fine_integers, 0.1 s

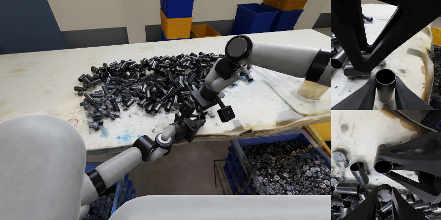R 501 -70 543, 20 13 -97, -54 84 0, 17. L 483 -77 502, 52 -84 -12, -85 -53 0, 24. Base. Camera 65 58 972, 71 0 -71, 0 -100 0
50107,-6983,54348,-8118,27884,1053,1746,48334,-7730,50165,17163,-9486,15214,2385,0,0,0

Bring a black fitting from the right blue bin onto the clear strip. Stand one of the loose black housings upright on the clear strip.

50095,-7007,54296,-8100,27889,1060,0,48507,-7536,50006,17230,-9473,15212,0,0,0,0
